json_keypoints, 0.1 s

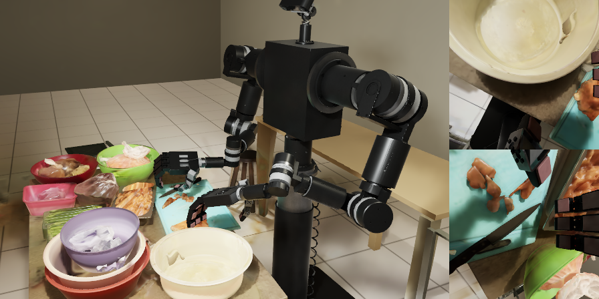R 489 -362 93, 70 30 -65, 45 -89 9, 60, tips -26 92 160, -23 152 178, -26 176 155, -25 194 127. L 421 115 132, -55 -63 -54, -80 22 56, 117, tips -35 -91 163, 57 -215 209, 53 -241 184, 46 -262 153. Base. Camera 1073 1351 926, -42 -84 -34, -89 45 0
{"right": {"points": [404.9, -397.9, 170.3, 471.1, -326.9, 89.1, 507.5, -397.9, 96.3], "thumb": [-26.4, 91.8, 159.9], "index": [-23.0, 151.5, 177.8], "middle": [-26.2, 175.9, 155.2], "ring": [-24.7, 194.1, 126.9]}, "left": {"points": [487.5, 190.5, 196.8, 366.1, 130.0, 169.9, 475.9, 99.5, 93.4], "thumb": [-34.7, -91.1, 163.4], "index": [56.5, -214.9, 208.8], "middle": [52.5, -241.4, 183.5], "ring": [46.3, -261.5, 153.5]}, "base": [0.0, 0.0, 0.000]}

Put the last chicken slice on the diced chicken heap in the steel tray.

{"right": {"points": [395.0, -402.2, 152.6, 460.9, -330.0, 72.2, 498.0, -401.1, 79.1], "thumb": [-26.6, 91.6, 160.0], "index": [-21.8, 153.2, 179.3], "middle": [-26.0, 176.5, 155.8], "ring": [-23.6, 195.9, 128.3]}, "left": {"points": [487.4, 190.5, 196.8, 366.0, 130.0, 169.9, 476.0, 99.6, 93.3], "thumb": [-34.3, -91.1, 163.9], "index": [56.8, -214.9, 208.8], "middle": [53.2, -241.1, 183.2], "ring": [47.0, -261.8, 153.6]}}
